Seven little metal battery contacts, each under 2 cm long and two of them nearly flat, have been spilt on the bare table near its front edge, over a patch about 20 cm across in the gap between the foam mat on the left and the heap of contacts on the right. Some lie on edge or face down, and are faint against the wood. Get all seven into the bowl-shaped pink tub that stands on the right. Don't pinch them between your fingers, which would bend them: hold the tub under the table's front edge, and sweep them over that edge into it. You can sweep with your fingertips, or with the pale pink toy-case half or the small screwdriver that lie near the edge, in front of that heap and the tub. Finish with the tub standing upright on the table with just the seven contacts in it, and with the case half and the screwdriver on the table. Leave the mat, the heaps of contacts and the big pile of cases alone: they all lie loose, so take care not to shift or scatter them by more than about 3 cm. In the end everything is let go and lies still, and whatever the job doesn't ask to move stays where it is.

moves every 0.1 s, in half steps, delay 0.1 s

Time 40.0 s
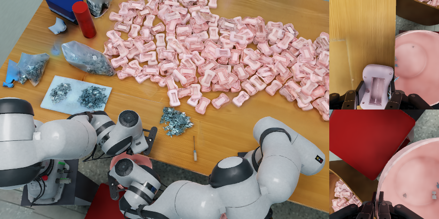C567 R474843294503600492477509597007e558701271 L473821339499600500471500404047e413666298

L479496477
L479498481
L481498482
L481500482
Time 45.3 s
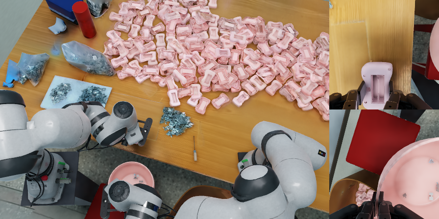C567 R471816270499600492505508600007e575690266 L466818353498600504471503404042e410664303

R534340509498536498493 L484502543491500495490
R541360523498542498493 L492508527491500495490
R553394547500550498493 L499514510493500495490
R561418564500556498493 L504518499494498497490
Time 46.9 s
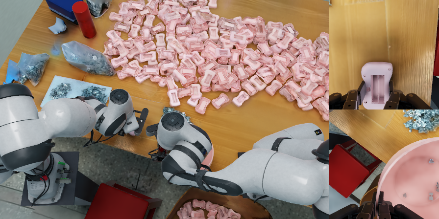C567 R512787319495600491597507525007e611669274 L464822360499600499471499404042e415666308

R568476614515560506493
R568474612513558506493
R568476610513556506493
R566476612513556506493
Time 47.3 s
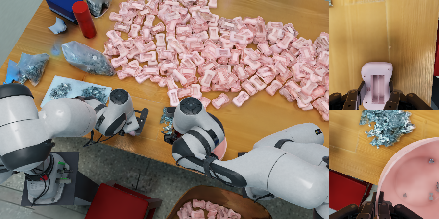C567 R525787334494600495600505495007e613673269 L464822360499600500471499404042e415666308

R566476614513554506493
R566476614513554506493
R566476614511554507493
R566476614511554505493
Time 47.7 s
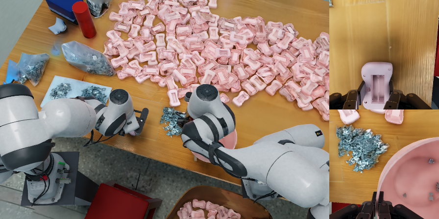C567 R537788349494600498594505468007e611675266 L464822361499600500471500404042e415666308

R566476614511552505493
R568476616510552503493
R566480614512550502493
R566484614514548500493
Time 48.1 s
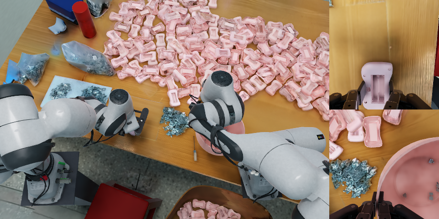C567 R548789363493600499582505443007e604676266 L464822361499600500471500404042e415666308

R554502600514538500493
R544518583514530498493
R522532560512520498493e447494527
R505542540510512501493e454488535
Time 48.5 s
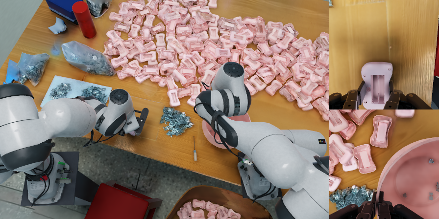C567 R558792374494600502571506430007e597675269 L464822361499600500471500404042e415666308

R492534529508506503493
R487522526508502503493
R485514526508498503493
R485508526508498503493
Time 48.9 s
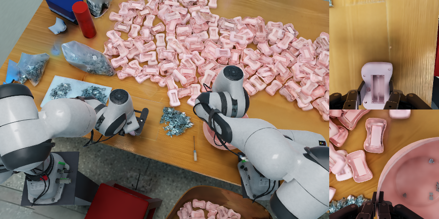C567 R559798374495600502568505427007e594673273 L464822361499600500471500404042e415666308

R487506526508498503493
R487506526508496503493
R488502528510496503493e476508499
R488496528511496505493e477510495
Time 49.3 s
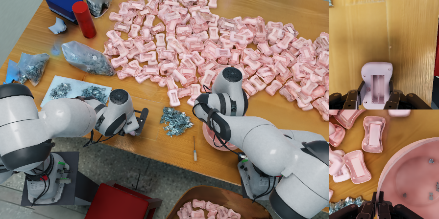C567 R559800374495600502568505427007e593671276 L464822361499600500471500404042e415666308

R488492528510496503493
R490490528510496503493
R490490528510494503493
R490490528510494503493
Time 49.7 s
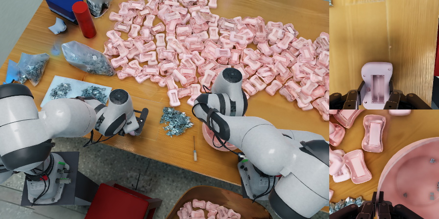C567 R559801374494600503568506427007e592671276 L464822361499600500471500404042e415666308

R492490527508496501493
R493490525508496501493
R493490525508496501493
R493490523508496501493
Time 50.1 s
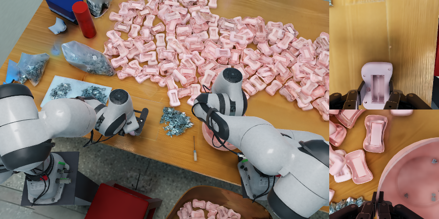C567 R559801375494600503568507427007e591672276 L464822361499600500471500404042e415666308

R493490519506496501493
R494490515
R493490509
R495492505
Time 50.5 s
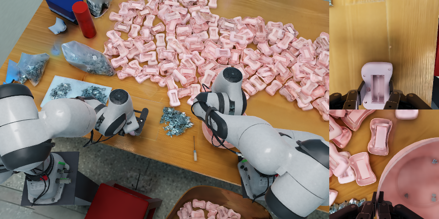C567 R558800377493600505570508429007e590672276 L464822361499600500471500404042e415666308

R496494503
R500496500
hold
R501498496
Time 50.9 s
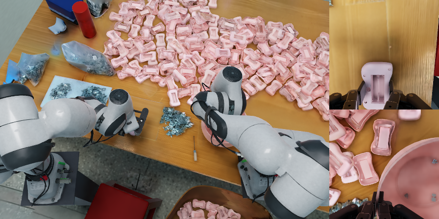C567 R557800378493600506570509429007e590672276 L464822361499600500471500404042e415666308

R501500496
R501500494
R501502494
R501502494
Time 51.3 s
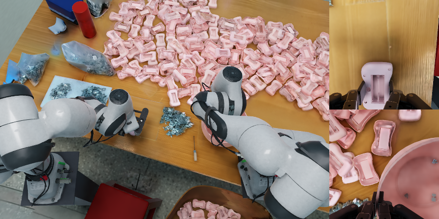C567 R558799378493600506570509429007e590672276 L464822361499600500471500404042e415666308

R501500496
hold
hold
hold
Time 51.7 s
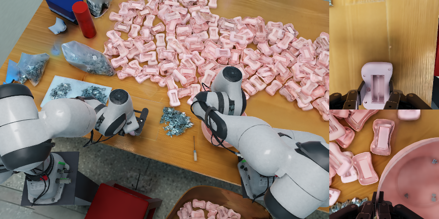C567 R558799377493600506570509429007e590673276 L464822361499600500471500404042e415666308

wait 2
R502500498500502500533 L502500498500500498527
R502500500500502500533 L502500498500500498527
R502500500500502500532 L500500498500500500527
R502502500500502500520 L500500500500500500516
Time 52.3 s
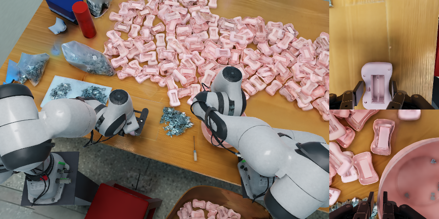C567 R557799377493600506570509429032e590673275 L464822360500600500471500404065e415666308

R502502498500502500508
hold
hold
hold
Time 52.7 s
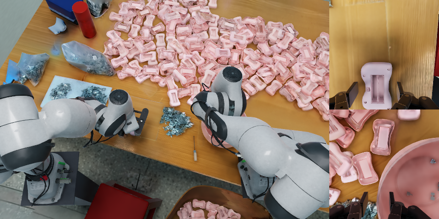C567 R558800377493600506570509429040e590673275 L464822360500600500471500404069e415666308

hold
hold
hold
hold
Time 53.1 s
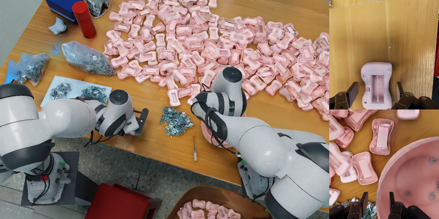C567 R558800377493600506569509428040e590673275 L464822360500600500471500404069e415666307

R500488502502500500540 L500488500500500500520
R500476502502500500540 L500476500500500500520
R500452502500500500540 L498452500500500500519
R504434499500500498535 L495432497498500502505
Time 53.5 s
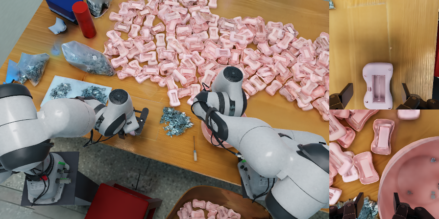C567 R557797377491599506569510428067e592674272 L465820362500600502470502405089e411664308

R506410501501498496522 L495412491
R506394503503498494509 L493402481492498501500
R505396503503498494500 L491404481492498501500e427486421
R507404505503498494500 L490402489e446498386
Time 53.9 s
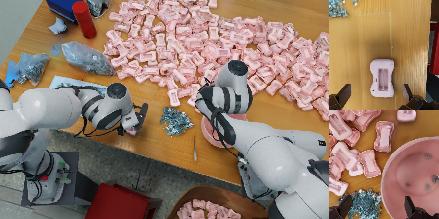C567 R557785376490599505569511428089e595679265 L464810360501600498471498404089e401660308

R509428505501498492500e491536467 L500404500e461506376
R511448507501500492500e483524482 L508408513512502502500
R511468509499500492500 L509428519516502502500
R514482512499502490500 L503448520515500504500
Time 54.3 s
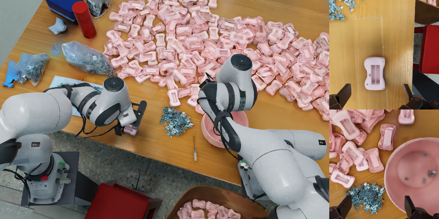C567 R556776376490599507569512429089e597685259 L464801358501600495471496404089e396659302

R516488512499502490500 L498462518510500503500
R514492512499502492500 L496470517508500503500
R514492512499500492500 L498474514506500501500
R514492512499500492500 L498474512506500501500
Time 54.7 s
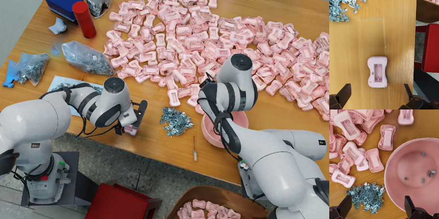C567 R556775376491599507569512429089e596686258 L464800359501600497471498404089e396660296

R510492511497500494500 L500476512506500501500
R505494507 L499480510506500503500
R501498504 L501486508
L501494504
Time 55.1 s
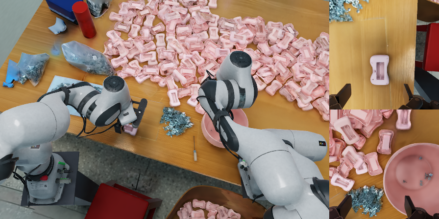C567 R558774377493600507569510428089e594686258 L464797360500600500470500405089e395661294

R496504499
R496506499 L500504498
R496506499 L499506496
R496506499 L499506496
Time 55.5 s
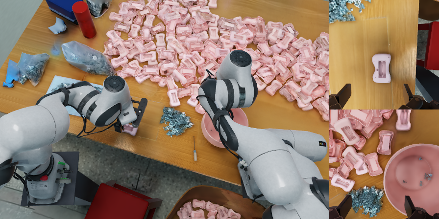C567 R558774377493600507569509428089e594685259 L464796361500600501470501405089e395661292

R496504499 L500506498
R496504499 L500506498
L500506498
L500506498
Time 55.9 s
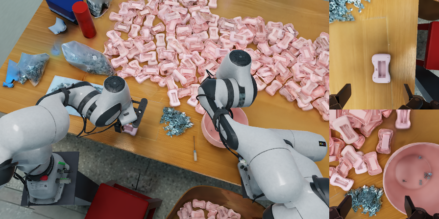C567 R558775377493600505569508428089e594685260 L464796360499600501470501405089e395661292

L500506500
L500504500
L500504502
L500504502
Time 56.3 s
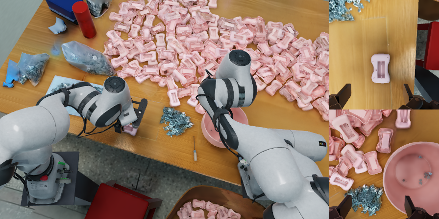C567 R557775377493600505569509428089e594684260 L464796360499600501471500404089e395661292

L500504502
hold
hold
L503500504
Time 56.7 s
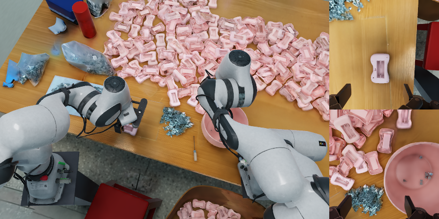C567 R557774377493600506569509429089e594684260 L463797360499600500471499404089e395661292

L505500503
L503498504
hold
hold
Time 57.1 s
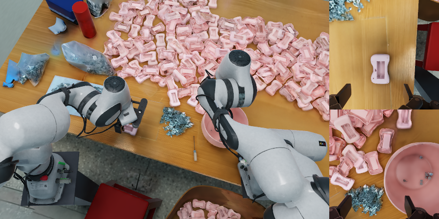C567 R557774377493600506569509429089e594684260 L464797360500600500471500404089e395661293

hold
hold
hold
hold
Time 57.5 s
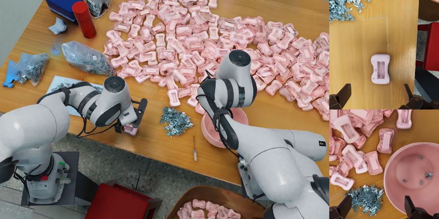C567 R557775377493600506569509429089e594684260 L464797360500600500471500404089e395661293

hold
hold
hold
hold
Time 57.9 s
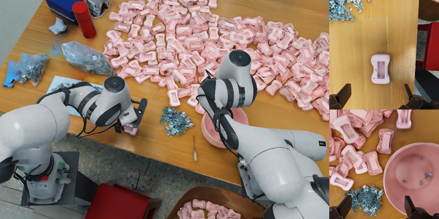C567 R558775377493600506569509429089e594684260 L464797360500600500471500404089e395661293

hold
hold
hold
hold
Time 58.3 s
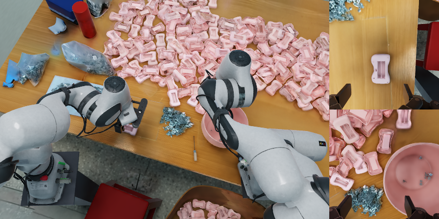C567 R558775377493600506569509429089e594684260 L464797360499600500471500404089e395661293

done
